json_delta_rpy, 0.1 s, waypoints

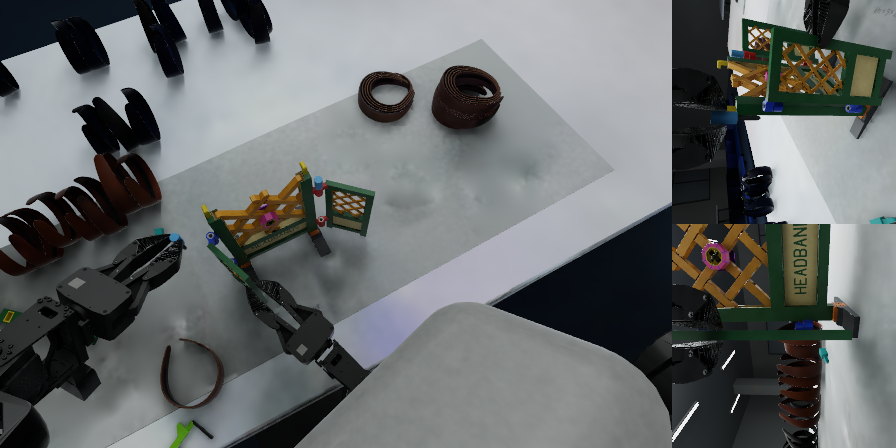R 382 79 157, 92 40 0, -40 92 0, 10. L 461 154 290, 52 -68 -52, 79 61 1, 13. Camera 165 21 872, 34 -17 -93, -44 -90 0

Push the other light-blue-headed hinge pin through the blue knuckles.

{"right": {"position": {"x": 0.3, "y": 0.1, "z": 0.0}, "rotation": {"roll": 0.0, "pitch": 0.1, "yaw": -0.2}, "grip": 0.00}, "left": {"position": {"x": 4.7, "y": -20.0, "z": -0.9}, "rotation": {"roll": -0.4, "pitch": -0.2, "yaw": -0.3}, "grip": 0.00}}
